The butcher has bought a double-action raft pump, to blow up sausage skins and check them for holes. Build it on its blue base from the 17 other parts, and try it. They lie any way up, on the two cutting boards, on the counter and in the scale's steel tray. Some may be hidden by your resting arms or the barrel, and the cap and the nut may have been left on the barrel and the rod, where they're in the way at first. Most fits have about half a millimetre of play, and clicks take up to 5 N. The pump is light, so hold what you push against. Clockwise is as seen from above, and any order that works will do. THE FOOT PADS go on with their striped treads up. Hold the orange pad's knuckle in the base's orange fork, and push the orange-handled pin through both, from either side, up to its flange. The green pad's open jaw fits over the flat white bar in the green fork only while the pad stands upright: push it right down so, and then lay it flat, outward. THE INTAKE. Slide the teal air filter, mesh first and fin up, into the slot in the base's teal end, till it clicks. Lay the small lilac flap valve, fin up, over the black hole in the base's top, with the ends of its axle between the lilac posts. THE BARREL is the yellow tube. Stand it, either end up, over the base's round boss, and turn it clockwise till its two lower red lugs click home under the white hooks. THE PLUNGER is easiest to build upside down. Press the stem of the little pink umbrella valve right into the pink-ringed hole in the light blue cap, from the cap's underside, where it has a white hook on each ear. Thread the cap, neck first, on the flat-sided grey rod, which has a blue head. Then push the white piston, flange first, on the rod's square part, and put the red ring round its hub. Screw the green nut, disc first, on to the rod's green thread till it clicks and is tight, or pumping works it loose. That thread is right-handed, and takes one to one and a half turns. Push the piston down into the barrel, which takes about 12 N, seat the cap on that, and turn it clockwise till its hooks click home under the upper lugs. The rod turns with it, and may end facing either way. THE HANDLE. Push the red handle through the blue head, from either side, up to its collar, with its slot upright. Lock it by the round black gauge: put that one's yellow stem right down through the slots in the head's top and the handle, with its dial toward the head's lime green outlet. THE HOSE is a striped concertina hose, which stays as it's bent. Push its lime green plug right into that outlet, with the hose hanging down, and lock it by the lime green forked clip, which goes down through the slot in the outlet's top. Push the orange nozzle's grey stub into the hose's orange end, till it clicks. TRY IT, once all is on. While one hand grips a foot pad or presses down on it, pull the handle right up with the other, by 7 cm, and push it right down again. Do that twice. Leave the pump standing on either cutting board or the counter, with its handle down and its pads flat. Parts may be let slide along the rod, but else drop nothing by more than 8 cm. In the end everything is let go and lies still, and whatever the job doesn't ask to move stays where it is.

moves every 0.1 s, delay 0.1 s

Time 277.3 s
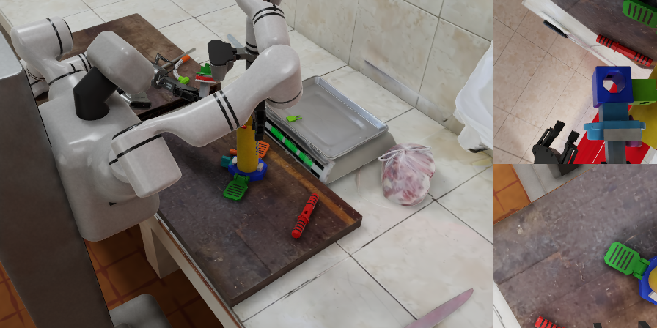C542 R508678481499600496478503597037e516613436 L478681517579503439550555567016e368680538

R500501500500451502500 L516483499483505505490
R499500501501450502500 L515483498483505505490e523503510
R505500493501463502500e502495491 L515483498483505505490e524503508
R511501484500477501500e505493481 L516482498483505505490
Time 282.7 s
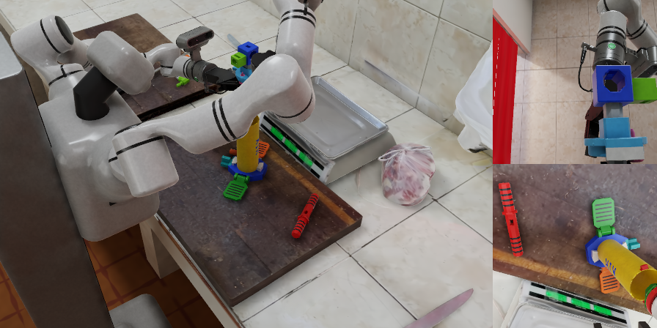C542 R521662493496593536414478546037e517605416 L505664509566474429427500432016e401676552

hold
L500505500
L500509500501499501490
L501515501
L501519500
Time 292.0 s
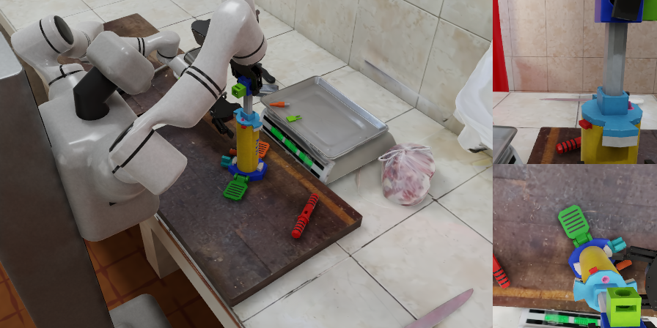C542 R504668511511599512433498574047e501601451 L499703515562528427424500435061e400667559

L507501491
L506500492499500499500
L504500494
L503501495
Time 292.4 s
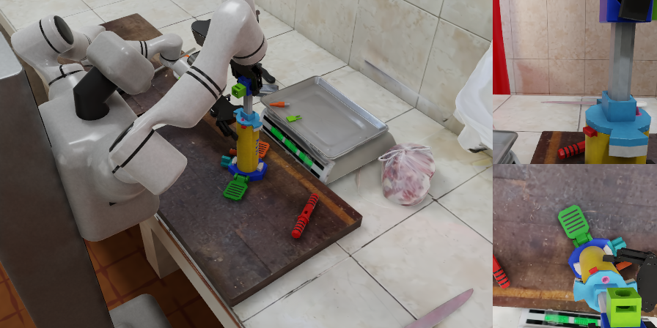C542 R504669511511599512433498574047e501601451 L502703512563526427424500435061e401669557

L504501495
L505501494
L504501495
R500499500500501500473 L502500496499500500483
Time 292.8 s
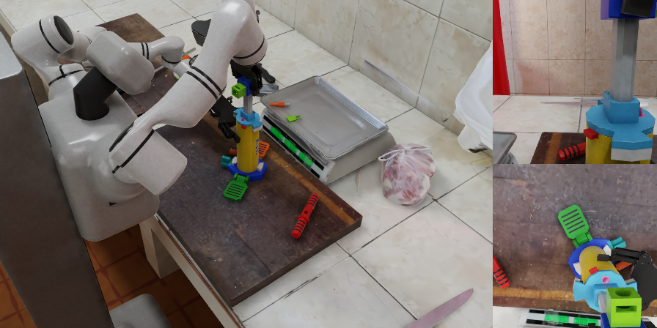C542 R504669511511599512433498575047e501601451 L504704511563526427424500435061e402670557

R500499500500501500473 L501499498499500500483
R500500500500500500482 L501499499500500500487
R500500500500500500487 L501500499500500500487
R500500500500500500487 L501500499500500500487
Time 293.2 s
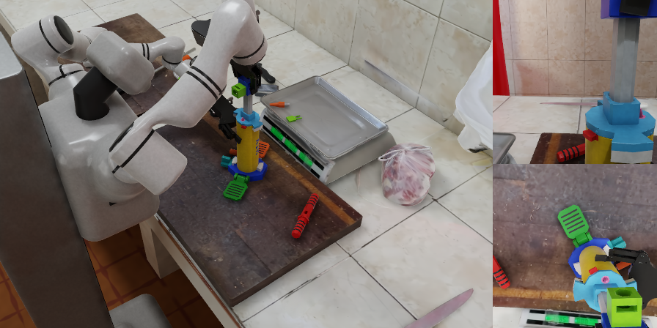C542 R504669511511599512434498575034e501601451 L504704510563526427424500435058e402670556

R500500500500500500487
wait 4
R500504501500499499490
R499508501500498499490
R500515501499504499490
R500520501499511499490
R500522500500515500490
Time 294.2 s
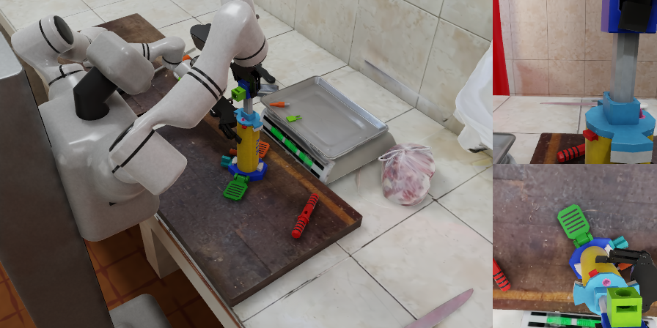C542 R504672511513599511437500578034e501603452 L504704510563526427424500435058e403670556

R500521500500514500490
R499514500500508500490
R498512500500506500490
R499512500500507500490
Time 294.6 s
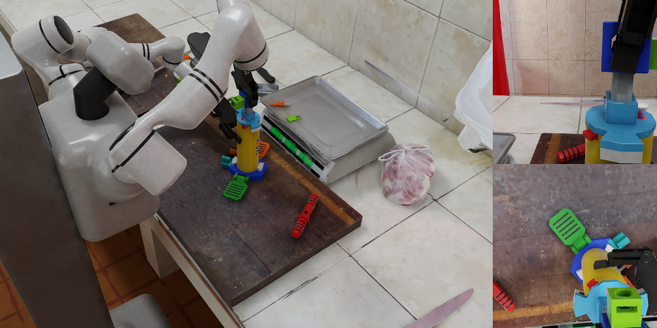C542 R504678511515598509452500588034e502605453 L504704510563526427424500435058e403670556

R499512500499505500490
R499510500
R499510500500501500490
R499510500
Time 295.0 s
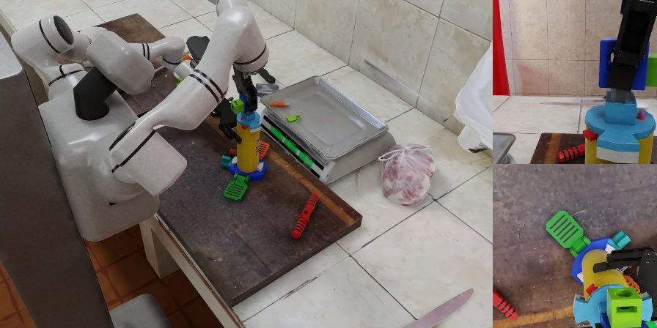C542 R504682511516598508457500590034e502606454 L504704510563526427424500435058e403670556

R499508500
R499507500
R499504500500507501490
R499502500500514501490
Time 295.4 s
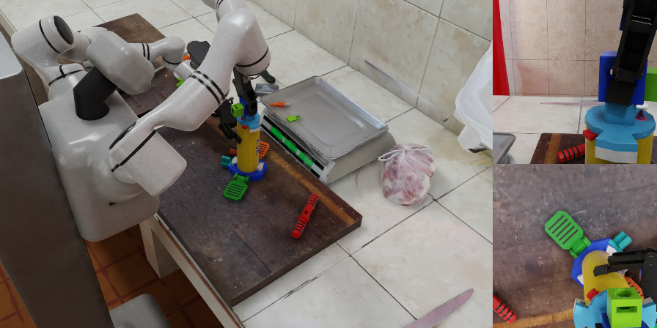C542 R504684511516598508460500591034e502607454 L504704510563526427424500435058e403670556

R499501500499516500490
R499501500499515500490
R499501500500515500490
R499501500500516500490
